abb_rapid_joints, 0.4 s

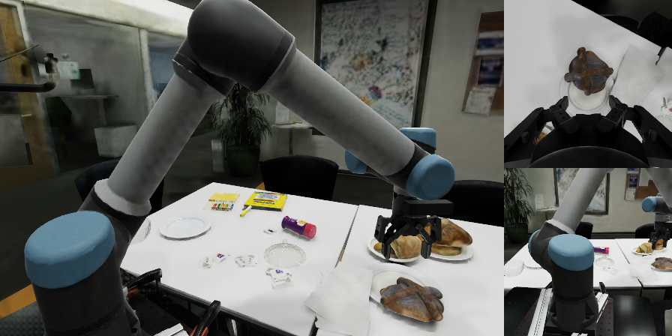R joints -226 -53 89 -124 -95 99, 544 -405 107, -8 -4 -100, -57 82 1, 85. Camera -164 -453 512, 79 55 -28, 57 -82 -2
MoveAbsJ [-226.3,-53.2,88.6,-124.1,-94.7,99.3], vmax, fine, tool0;
g_MoveTo 84.7;

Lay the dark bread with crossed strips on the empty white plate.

MoveAbsJ [-226.7,-52.7,88.5,-124.0,-95.3,99.9], vmax, fine, tool0;
g_MoveTo 84.8;
